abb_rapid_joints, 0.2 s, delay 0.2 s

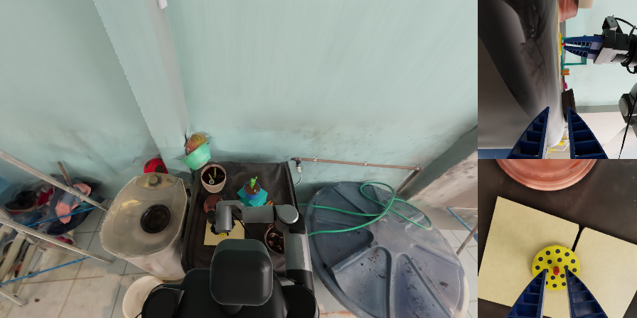R joints -97 -28 73 -98 -80 83 -18, 343 66 29, 19 8 -98, 35 -94 -1, 23. L joints 70 21 -16 -115 -24 -58 -12, 102 131 3, 90 -44 -1, -1 -3 100, 21. Camera -51 -15 1063, 67 0 -75, 2 -100 1
T_ROB_R: MoveAbsJ [-97.1,-28.0,73.4,-97.6,-80.0,82.9,-17.8], vmax, fine, tool0;
T_ROB_R: g_MoveTo 22.6;
T_ROB_L: MoveAbsJ [70.4,20.8,-16.3,-114.7,-23.7,-57.6,-12.3], vmax, fine, tool0;
T_ROB_L: g_MoveTo 20.6;

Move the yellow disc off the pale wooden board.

T_ROB_R: MoveAbsJ [-96.4,-28.0,73.7,-97.3,-79.7,82.2,-18.2], vmax, fine, tool0;
T_ROB_R: g_MoveTo 0.0;
T_ROB_L: g_MoveTo 19.7;
